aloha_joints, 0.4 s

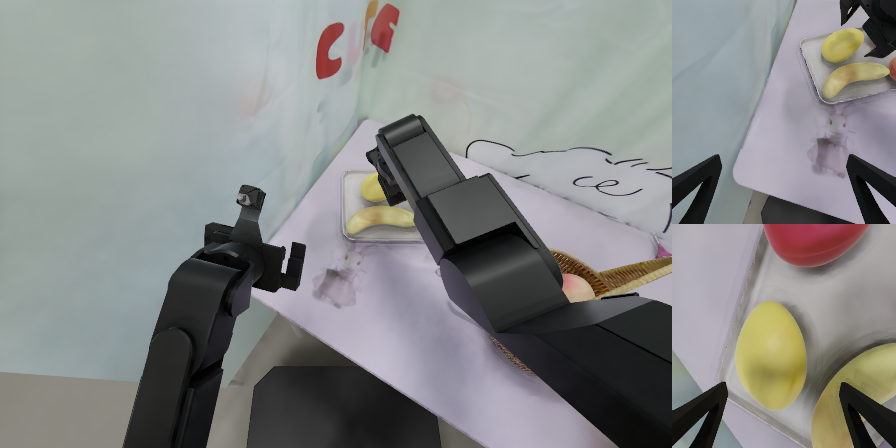R joints -39 -5 21 -53 -85 -75 5, 656 -99 80, 32 -5 -95, -88 -39 -27, 88. L joints -14 -4 -10 125 2 -4 -65, 433 133 210, 69 -18 -71, -25 -97 0, 99. Torso joints 13. Base. Camera 218 24 648, 50 0 -87, 0 -100 0
[-0.245, -0.061, -0.172, 2.175, 0.038, -0.065, -1.138, 0.99, -0.673, -0.084, 0.366, -0.929, -1.475, -1.302, 0.090, 0.88, 0.013, 0.000, 0.000, 0.000]

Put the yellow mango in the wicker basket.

[-0.245, -0.061, -0.172, 2.175, 0.038, -0.065, -1.138, 0.99, -0.688, -0.084, 0.370, -0.932, -1.479, -1.298, 0.090, 0.89, 0.013, 0.000, 0.000, 0.000]
